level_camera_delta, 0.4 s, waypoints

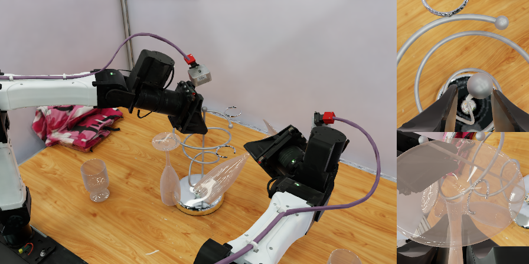R 117 523 608, -35 13 93, 58 81 11, 9. L 9 558 737, 84 46 30, 34 -1 -94, 27. Camera 820, 0 62 78, 100 0 0

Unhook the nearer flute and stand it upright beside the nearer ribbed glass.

R493417599487501543491 L430441505503501498517
